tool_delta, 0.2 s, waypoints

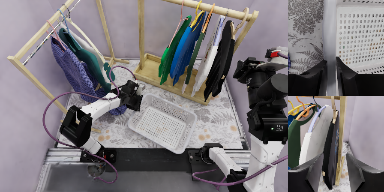R 370 434 404, 20 -7 98, 98 1 -20, 44. L -48 868 441, 41 86 29, 85 -24 -47, 14. Camera 961, -1 85 52, 100 1 0

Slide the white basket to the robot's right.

R509490507506501499501 L499500500500500501486
